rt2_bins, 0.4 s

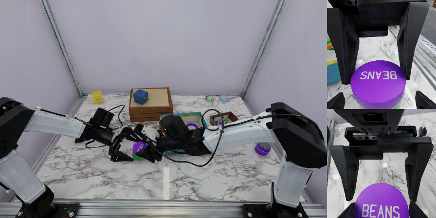R 197 80 136, 21 83 -51, 97 -25 -1, 61. L 204 110 114, -24 -92 -32, -96 26 -3, 89. Camera -180 1 658, 76 -1 -64, 0 -100 1

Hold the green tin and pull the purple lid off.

0 128 128 128 128 128 128 120 124 122 123 129 133 127 15
